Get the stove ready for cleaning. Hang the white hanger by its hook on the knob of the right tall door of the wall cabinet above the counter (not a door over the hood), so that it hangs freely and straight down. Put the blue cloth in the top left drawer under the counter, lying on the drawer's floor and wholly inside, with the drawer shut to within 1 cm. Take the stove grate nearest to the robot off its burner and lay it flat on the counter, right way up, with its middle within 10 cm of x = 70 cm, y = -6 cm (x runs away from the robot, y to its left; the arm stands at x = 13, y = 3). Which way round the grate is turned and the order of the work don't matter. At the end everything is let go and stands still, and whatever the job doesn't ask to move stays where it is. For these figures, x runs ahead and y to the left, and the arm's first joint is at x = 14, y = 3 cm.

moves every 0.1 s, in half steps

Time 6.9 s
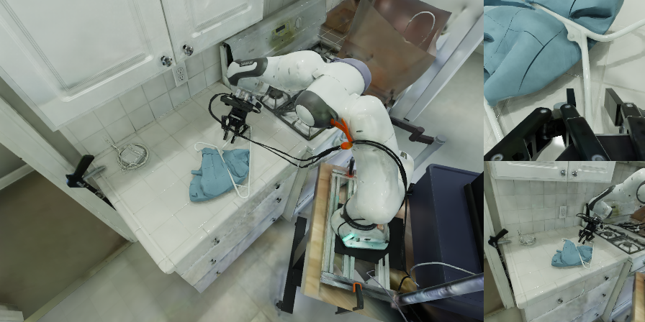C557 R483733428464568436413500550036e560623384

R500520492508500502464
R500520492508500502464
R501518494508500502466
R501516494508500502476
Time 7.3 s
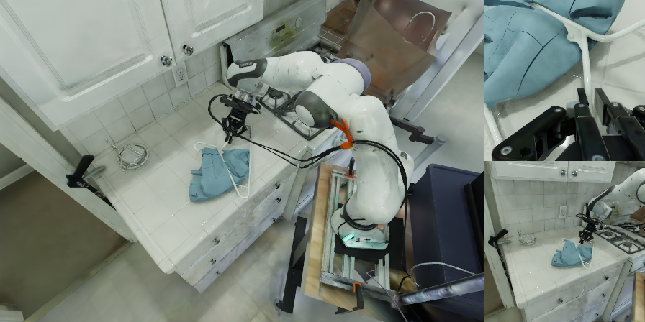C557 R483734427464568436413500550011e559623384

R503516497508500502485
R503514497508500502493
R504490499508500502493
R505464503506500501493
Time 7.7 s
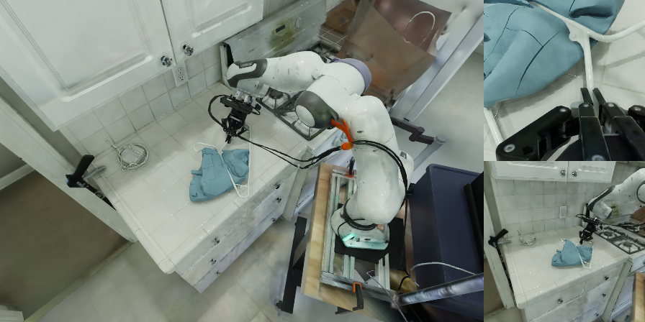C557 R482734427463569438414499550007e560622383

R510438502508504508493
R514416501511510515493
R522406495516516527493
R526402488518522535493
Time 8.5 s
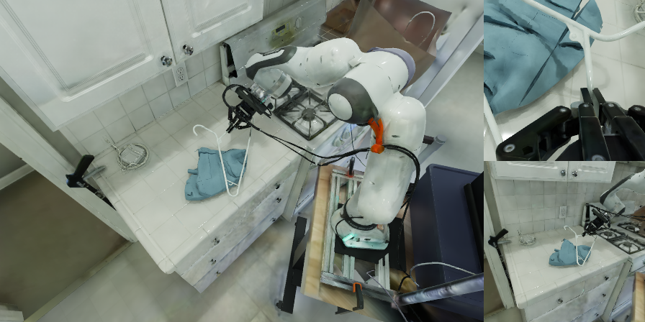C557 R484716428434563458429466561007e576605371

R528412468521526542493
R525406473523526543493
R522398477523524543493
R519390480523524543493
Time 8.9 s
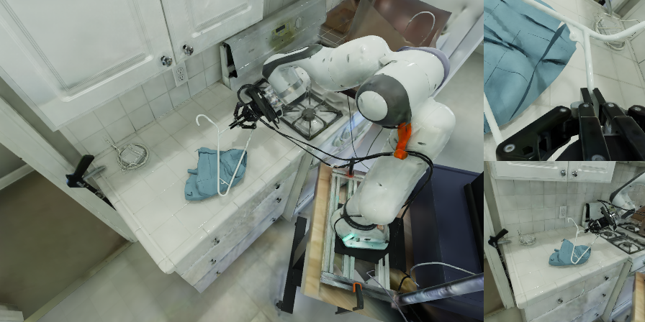C557 R487705426418551475447446565007e588599363

R514380483523524543493
R512372486524524543493
R506358491524524543493
R503348495524524543493
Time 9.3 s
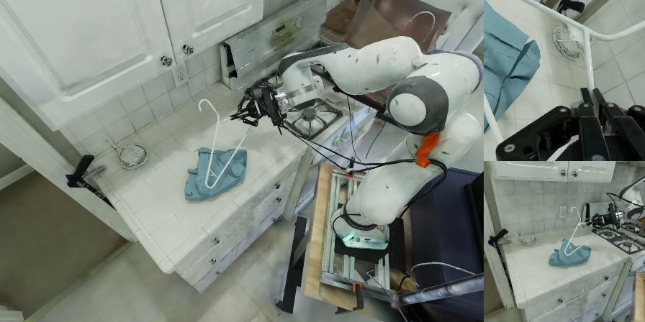C557 R488690427407535492468430564007e600595355

R500334502524524543493
R497326505526524544493
R494320507526524545493
R494318509526524545493
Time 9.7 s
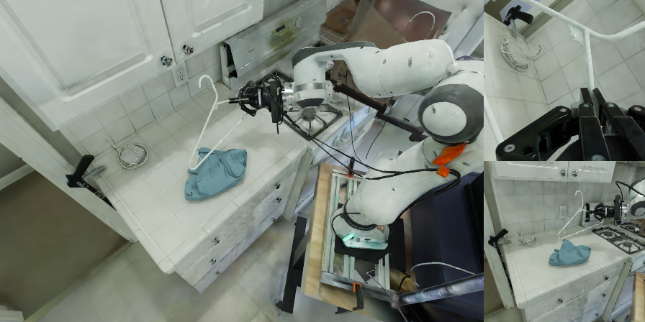C557 R487672428402517506489420559007e610594348

R494318509526524544493
R495320511526524544493
R497364505519516531493
R500410502512508519493
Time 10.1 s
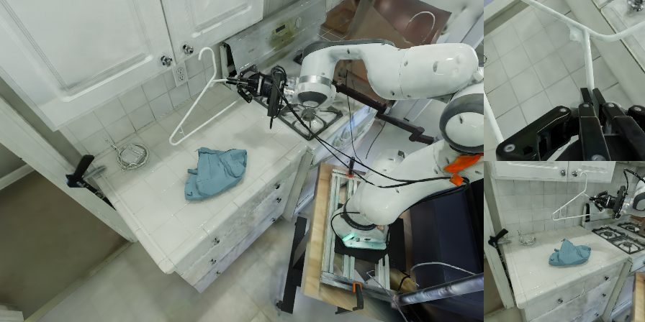C557 R486648430402495519514414550007e618595343

R500448500508502510493
R498464500507500506493
R498470501505500505493
R498468501505500505493
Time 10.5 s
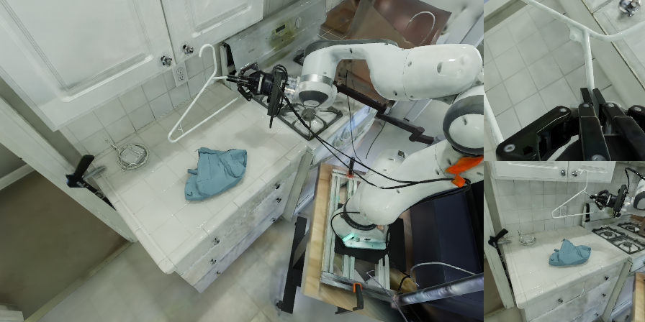C557 R486647430402494520515414548007e619595342

R498470501503500505493
R496474501
R496482501
R496492501
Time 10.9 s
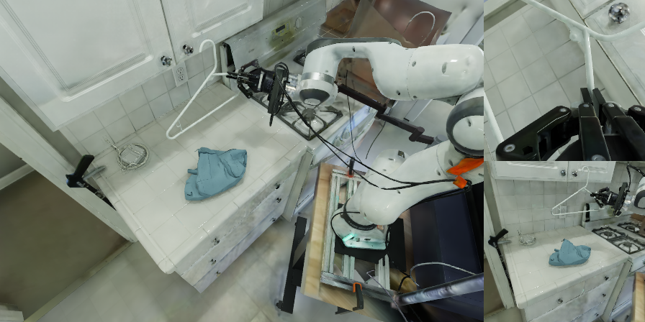C557 R487643430402491520517413547007e620595341

R496500501
R498504501
R497504503
R497504503
R497504503
R497504503
R497504503
R497504503
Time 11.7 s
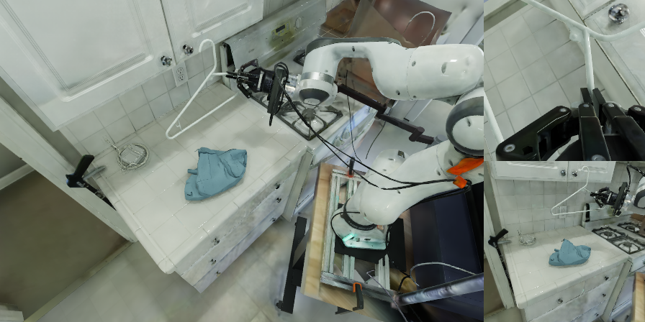C557 R486643430402491520517413547007e620595341

hold
hold
hold
hold
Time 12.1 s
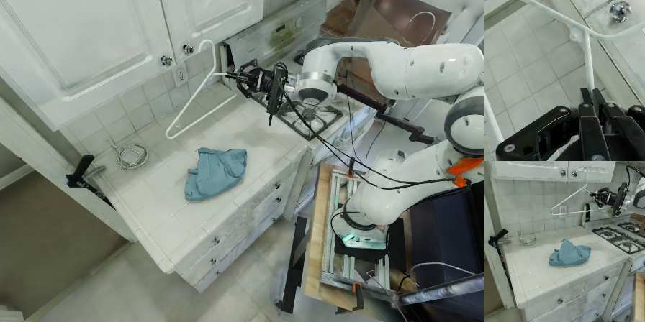C557 R486643430402492520517413547007e619595342

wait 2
R483486510
R463476524
R444470534
R431472539
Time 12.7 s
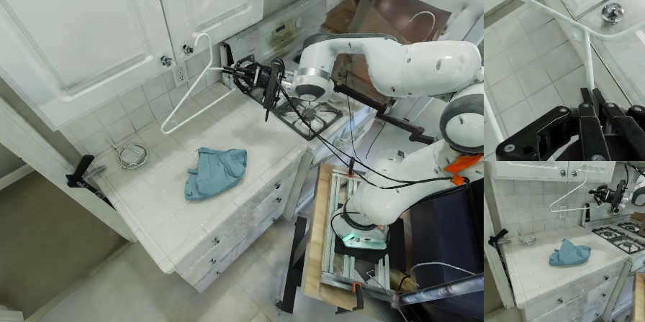C557 R482639433402490520518413547007e617594343

R429488538
R429500536
R442516527
R454528518
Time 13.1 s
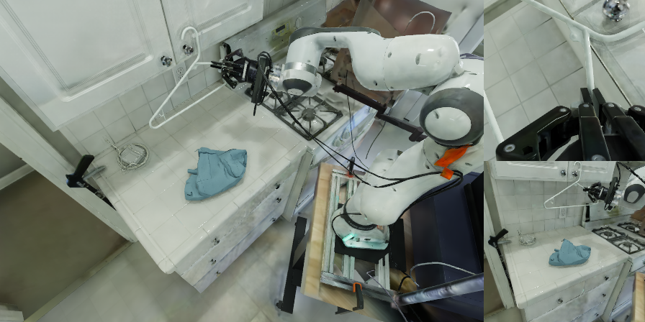C557 R473638436402490519518414547007e609594348

R469534507
R480536499
R488536497
R494534499
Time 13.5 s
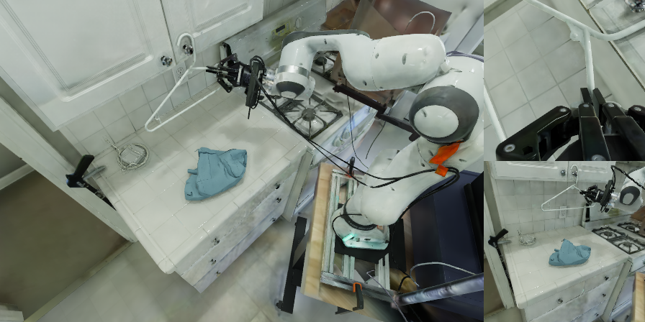C557 R469643436402492520517414549007e605594350

R499534498
R500524498
R503522497
R505520495
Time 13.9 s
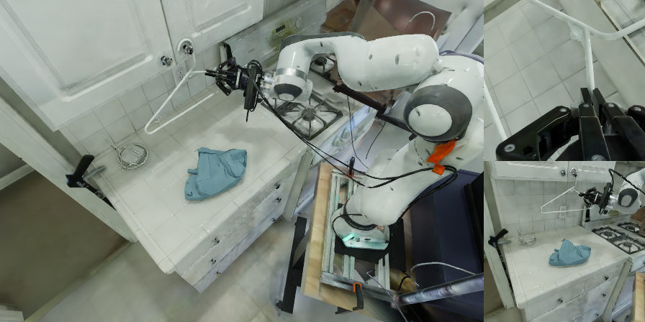C557 R468646437402493520517414549007e603594351

R507522496
R510524494
R510522494
R511516497
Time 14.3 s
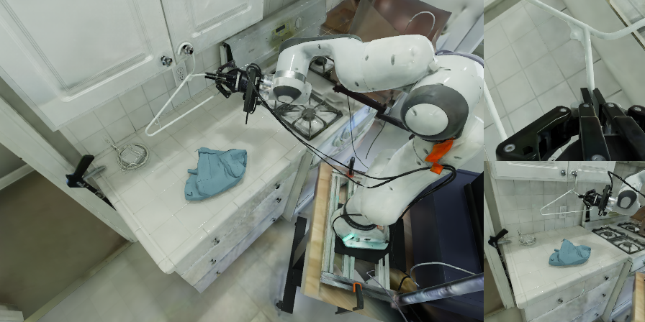C557 R468649436402493520516414549007e602594351

R511510497
R511504497
R513504497
R513504497
R513504497
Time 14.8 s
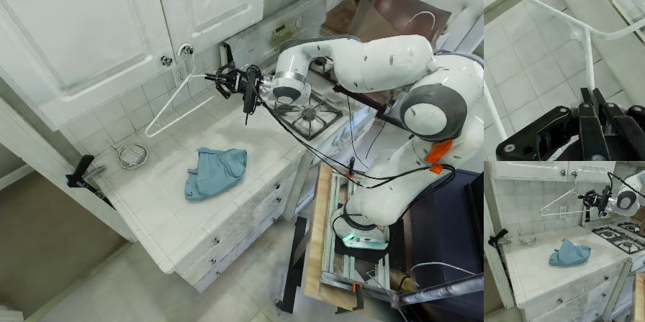C557 R467650436402493520516414548007e601594352

R513504499
R513502499
R510502500
R508502500
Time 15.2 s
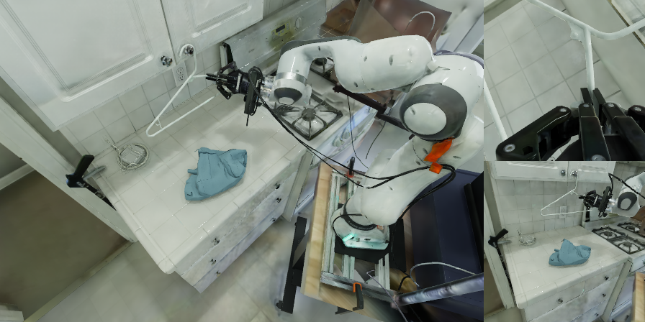C557 R468650436402491520517414547007e601594352

R507502498
R505500497
R502500499
hold
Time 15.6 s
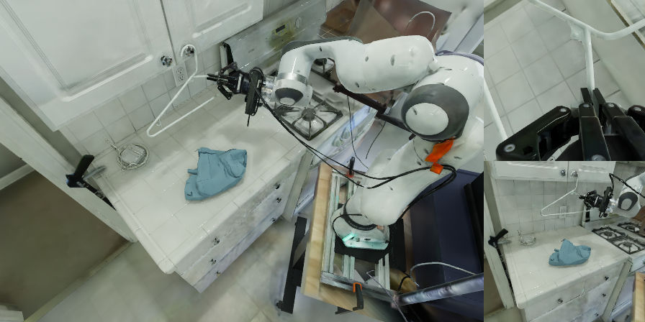C557 R469650436402491520518414547007e602594351

hold
hold
hold
R502500500500500500531
R504500499500500500531
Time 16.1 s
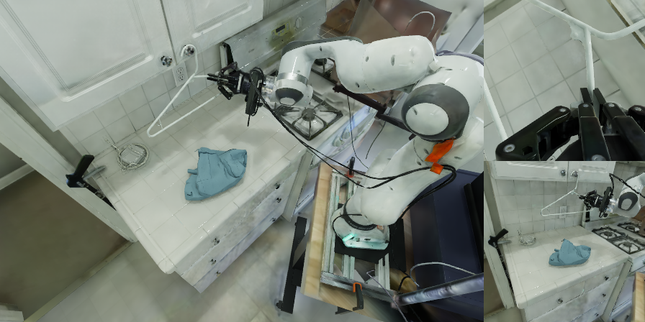C557 R469650436402491520518414547008e602594351

R504500499500500502530
R502498499500500502521
R529498491500500502515
R557498485500498502506
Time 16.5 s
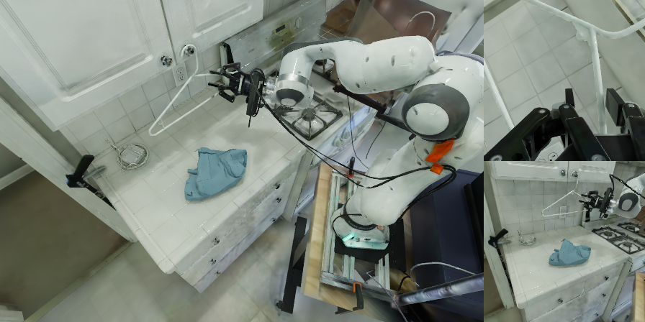C557 R471652436403492521517414548039e603594351

R577504470502496499507
R589506454505492495500
R576504449505492495500
R544510430507486487500
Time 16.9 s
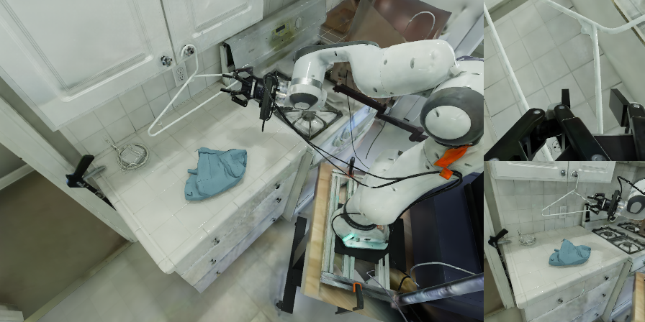C557 R482654432402495519514413546045e611594347

R512520418509482480500
R490528415509482473500
R472532413510480469500
R460534410508480467500
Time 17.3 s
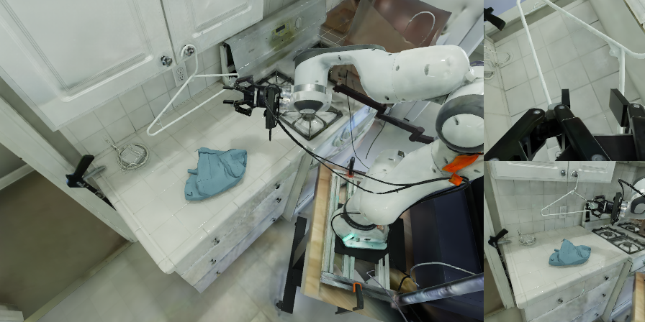C557 R482658422401503512502409542045e616594343

R457534413508480467500
R455534415508480467506
R454534417508480467506
R453530423508482467500
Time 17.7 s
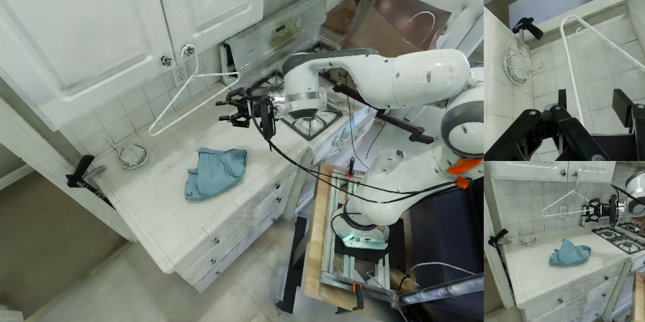C557 R477666407402520501482408536051e615594342

R451528424508484467500
R448528426508484467500
R446530427508484467500
R443534429509484465500
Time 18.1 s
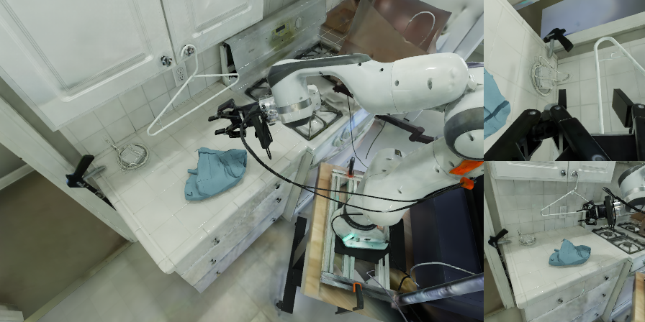C557 R472671395407535494465411528051e614594341

R441538428510484466500
R439538431510484467500
R437538429510484467505
R437538429510486466505
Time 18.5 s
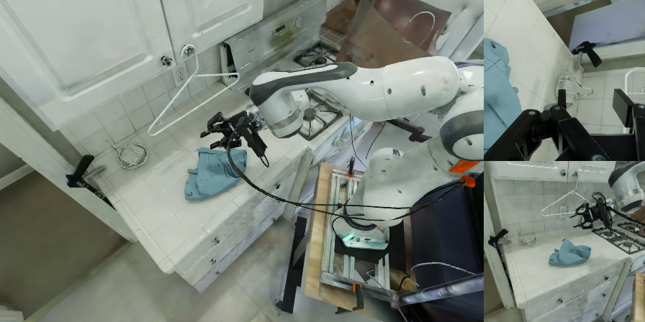C557 R467677383414550487448416519054e610594341

R439538431510486467500
R439538428512488468500
R439542428512486468500
R443540430513488470500
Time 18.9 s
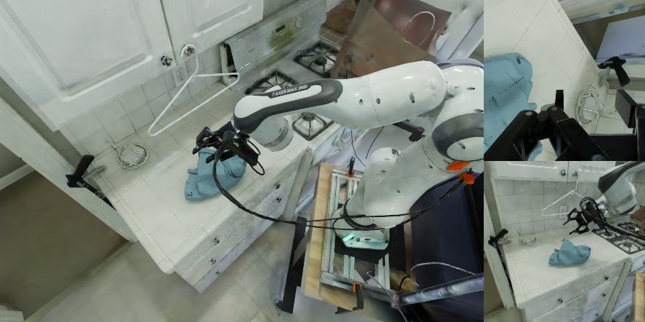C557 R462684372426565483434426508056e604594341

R447544429515488471500
R452546427517488471500
R455544429514488475500
R460548428516488475505
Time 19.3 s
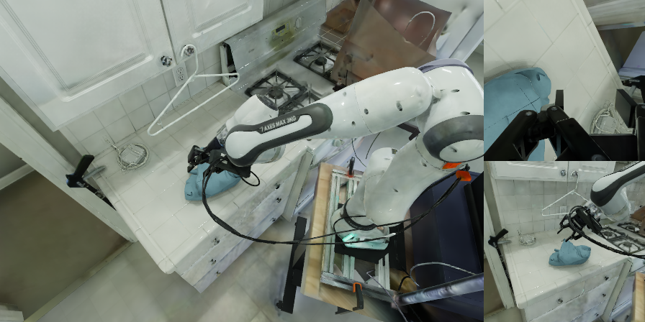C557 R459691360438577484423437495057e598594341

R466550430518488476505
R468548437520488478500
R474552436521488480500
R478554437523488481500
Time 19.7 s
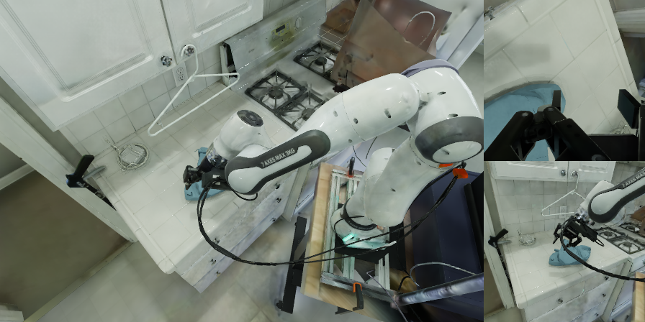C557 R459700350450586488416449481061e593595341

R481552442521488482500
R488556441523488483500
R494558441524486485500
R497556444522488485500
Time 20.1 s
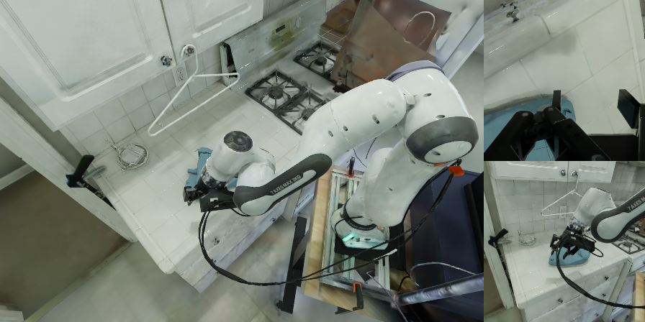C557 R461709342459591496414460468061e589596342

R506560442524488485500
R514562444526486486500
R518560445526488486500
R524562444526486486500
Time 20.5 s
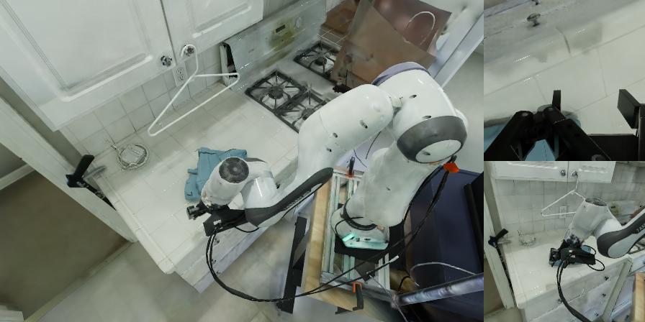C557 R465718335466594506415472456061e584597342

R529564441528486486500
R526560443528486488500
R527562441528486488500
R527562439530486489500
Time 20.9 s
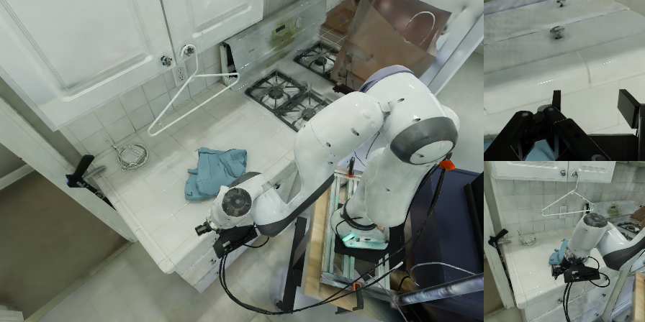C557 R472728328472594517418486445061e579598342

R522560442529488491500
R519560439529488491500
R517562438529486491500
R513560439529486491500
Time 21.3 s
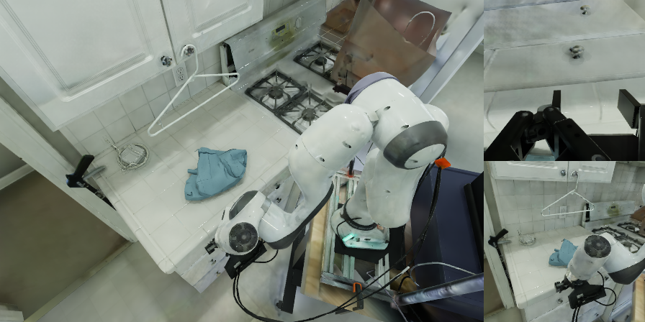C557 R479737321476593528422498438061e575600341

R507570446529486491500
R504578451529486491500
R498584458529486493500
R488566466519490496500
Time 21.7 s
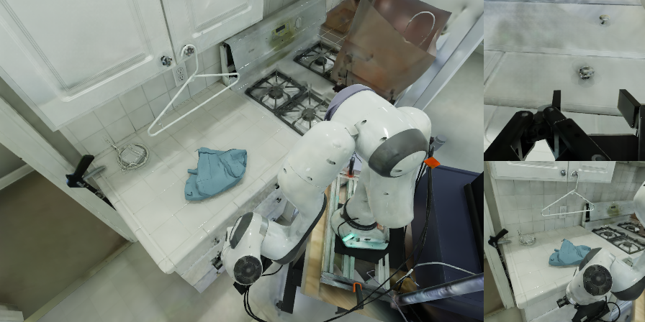C557 R485748315479589540428514432061e565605338

R473558483513496499500
R461546501508500502500
R456540512505500503500
R458536512503500505500
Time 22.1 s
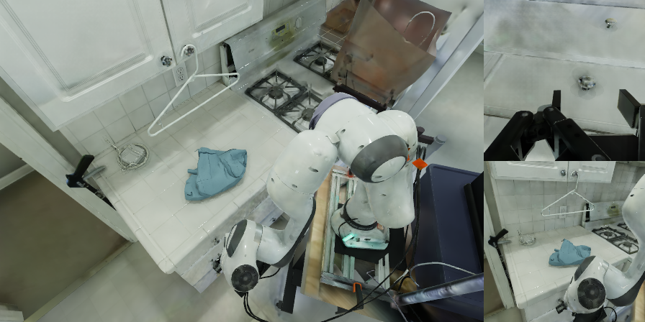C557 R483755317480588543430518431061e558610337

R463532507
R467528500
R468526494
R469524492
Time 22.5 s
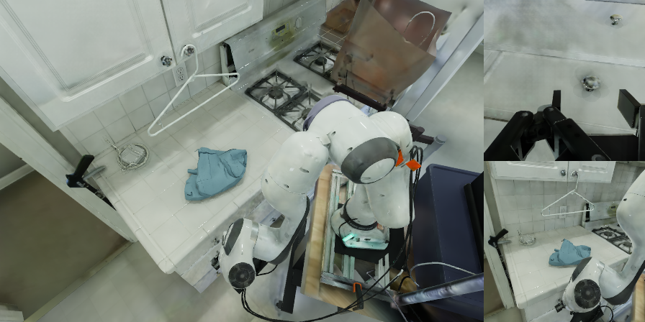C557 R482758320481587545430519432061e556612338

R469524492
R469524492
R470520489
R473516485
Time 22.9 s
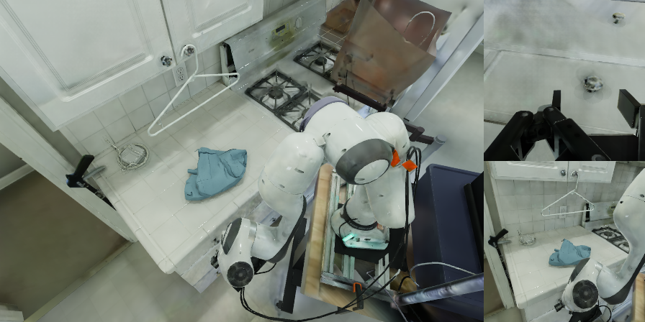C557 R481760321481587545429520432061e554613338

R474512481499500506500
R476508482499498506500
R476508482499498506500
R476508482499498506500
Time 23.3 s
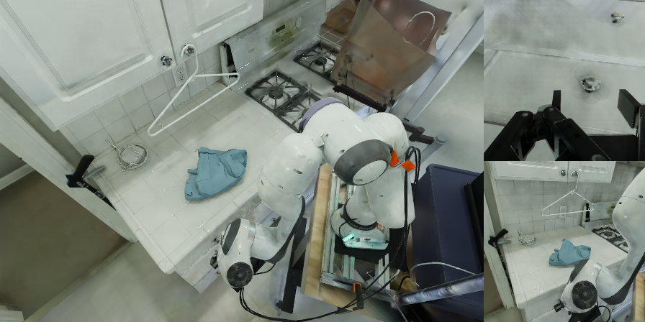C557 R480761321480587545430519432061e553614338

R480508483
R486508488
R493504494
hold
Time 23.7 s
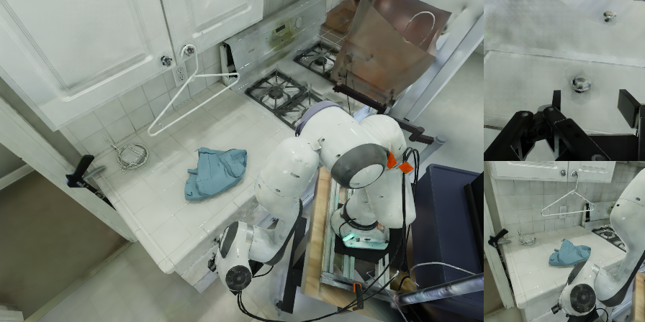C557 R478762319478587544430518431061e552615337

hold
hold
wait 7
R492518517
R482540531
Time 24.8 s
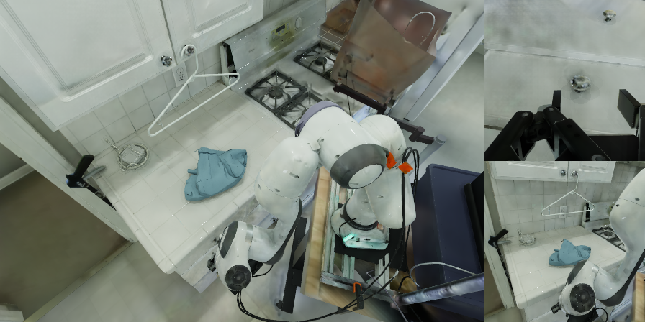C557 R477762320478587545430517431061e551616337

R475562543
R470582548
R470588540
R472586532
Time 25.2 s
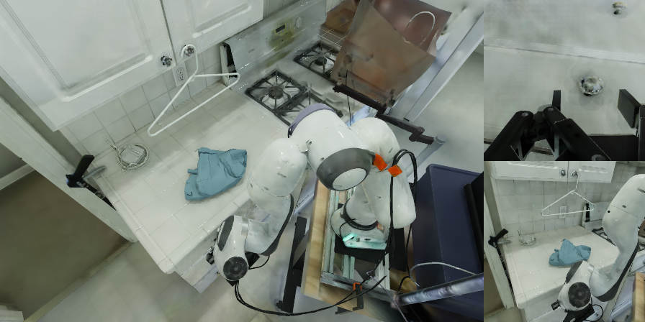C557 R475770327478586545430518431061e547620339

R475570519
R479554509
R483540504
R485530503
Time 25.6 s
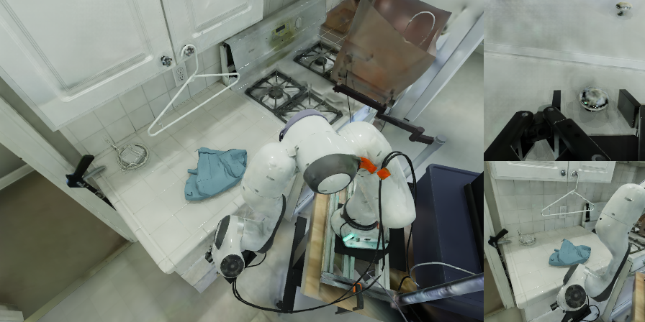C557 R473777329478587545430518431061e542625339

R487526503
R489522502
R492522500498502500460
R494522501498502500460
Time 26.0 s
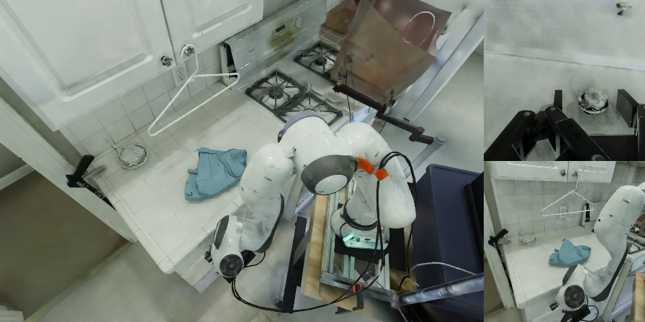C557 R472778330478587545430518431054e542626339

R494520499498502500460
R494518501498502500460
R494516499500502500460
R496514501500502500469
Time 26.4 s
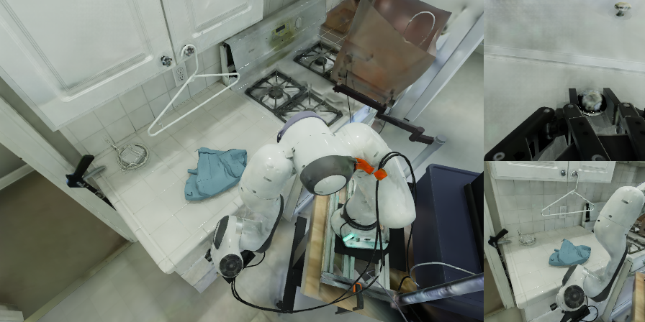C557 R472779330478587544430518431031e541626339

R506510491500502500469
R517508480500502500469
R528506468
R541502457
R561502435
R578502418
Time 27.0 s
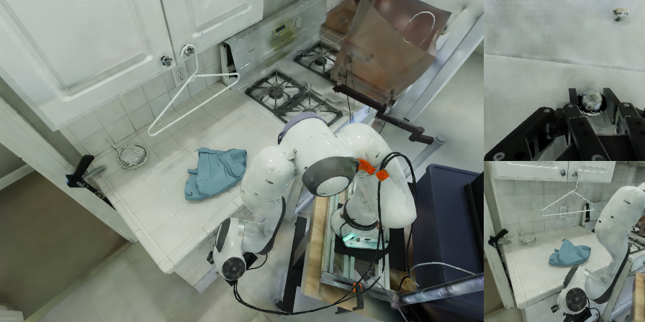C557 R475779326478587544430517431031e542626338

R569502426
R575502421
R575502420
R569502426
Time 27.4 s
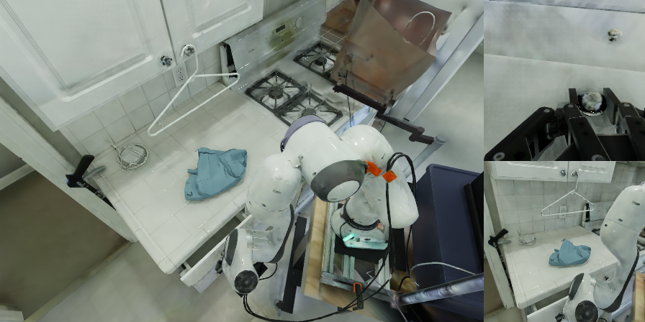C557 R483779318477587545430517431031e544624333

R575502421
R578502416
R572502423
R578502418
